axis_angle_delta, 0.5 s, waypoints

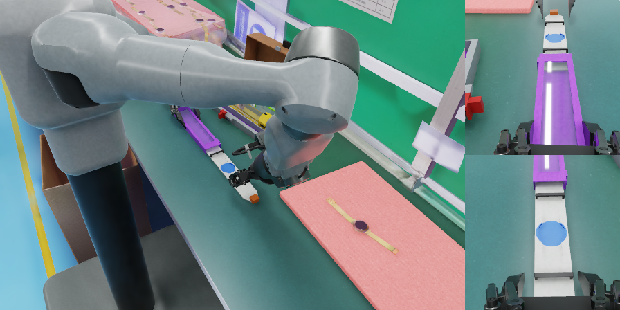R 347 -112 28, -1 64 -76, 100 1 0, 64. L 349 211 15, 0 -84 -54, -100 0 0, 56. Camera -64 -776 793, 38 65 -66, 87 -50 0

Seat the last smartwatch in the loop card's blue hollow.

right position: 9.4 -16.1 4.6; rotation: -0.95 -0.12 0.29 17.6; gripper: 6.0
left rotation: -0.40 -0.60 0.69 0.1; gripper: 4.1
